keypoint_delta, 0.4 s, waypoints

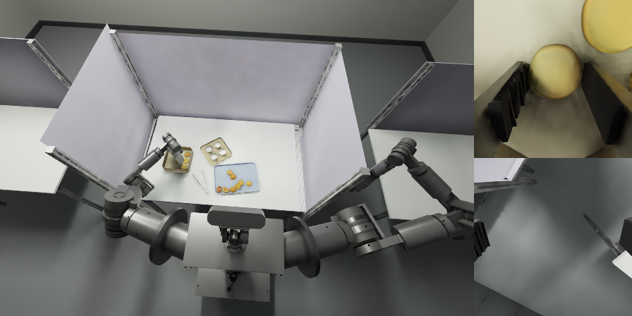R 635 1057 392, 0 100 1, 81 -1 58, 96. L -410 1408 710, 0 100 0, 63 0 -78, 38. Camera 1428, 1 89 46, 100 -1 0

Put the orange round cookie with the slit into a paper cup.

L500493499508499490493499510
